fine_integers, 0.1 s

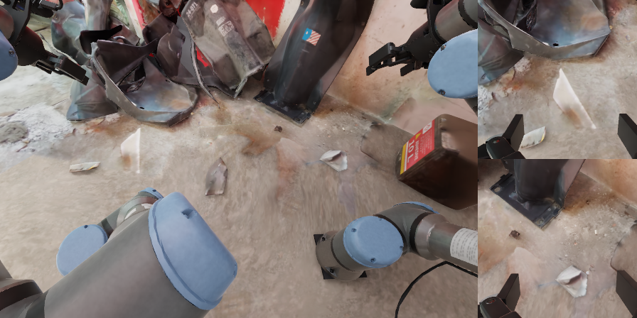R 373 -407 425, 49 1 -87, -1 -100 -2, 88. L 379 405 411, 48 -1 -88, -29 -95 -15, 87. Camera -110 6 749, 56 -5 -83, -4 -100 3
37338,-40705,42460,-30274,173,-7841,8760,37882,40465,41089,-29325,4950,-7537,8725

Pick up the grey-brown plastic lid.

37338,-40705,42460,-30274,173,-7841,8760,37897,40482,41112,-26976,10367,-6919,8725
